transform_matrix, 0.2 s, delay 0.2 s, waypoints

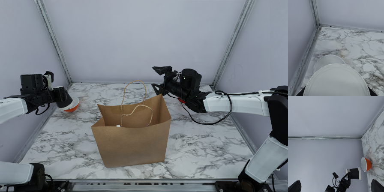R 393 -52 291, 72 69 0, -1 0 -100, 93. L 385 438 190, 86 7 -51, 12 -99 7, 69. Camera -176 7 647, 77 -1 -64, 0 -100 2
right matrix: 0.693 -0.009 0.720 0.393 -0.720 0.003 0.693 -0.052 -0.008 -1.000 -0.004 0.291; gripper: 0.093
left matrix: 0.498 0.122 0.859 0.385 0.120 -0.990 0.071 0.438 0.859 0.067 -0.507 0.190; gripper: 0.069

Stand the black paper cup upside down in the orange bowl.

right matrix: 0.697 -0.008 0.717 0.393 -0.717 0.000 0.697 -0.052 -0.006 -1.000 -0.005 0.292; gripper: 0.094
left matrix: 0.512 0.129 0.849 0.375 0.072 -0.992 0.107 0.452 0.856 0.006 -0.517 0.176; gripper: 0.067
